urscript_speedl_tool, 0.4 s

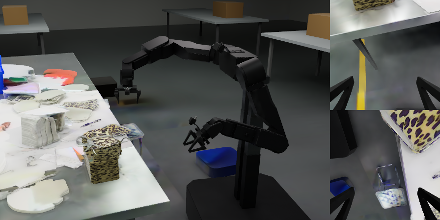R -210 669 1970, -1 100 0, -100 -1 -7, 99. L 109 751 1558, -80 56 -22, -18 12 98, 99. Base. Camera 803, 0 34 94, 100 0 0

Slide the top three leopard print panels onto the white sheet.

speedl(in_tool([0.000, 0.000, 0.000, 0.00, 0.00, 0.00]), a=5) # right
rq_move(2) # right
speedl(in_tool([0.000, 0.000, 0.000, 0.00, 0.00, 0.00]), a=5) # left
rq_move(2) # left
set_base([0.046, 0.014, -0.020])
